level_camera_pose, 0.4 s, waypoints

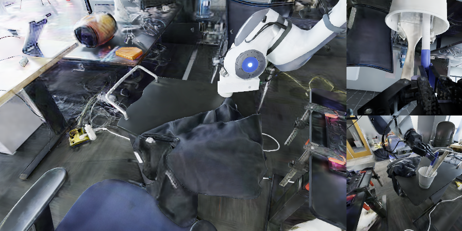R 215 372 712, 11 43 90, -99 13 6, 11. Camera 547, -1 69 72, 100 2 0
R554593428511543590401513506011

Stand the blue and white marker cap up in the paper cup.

R553600428512546588401512508000
